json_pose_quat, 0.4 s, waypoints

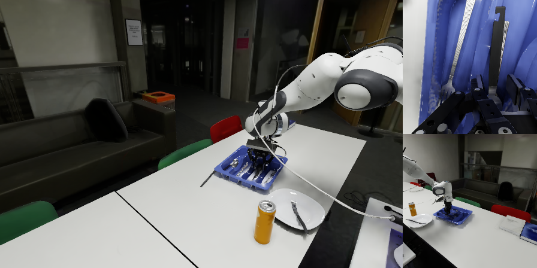R 609 -137 54, -2 1 -100, 95 32 -1, 35. Camera 201 752 634, 62 -68 -39, -74 -68 1
{"arm": {"position": [0.609, -0.137, 0.054], "rotation": [0.009, -0.583, -0.812, 0.001], "gripper": 0.035}}

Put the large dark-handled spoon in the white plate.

{"arm": {"position": [0.607, -0.137, 0.036], "rotation": [0.002, -0.584, -0.812, 0.003], "gripper": 0.034}}
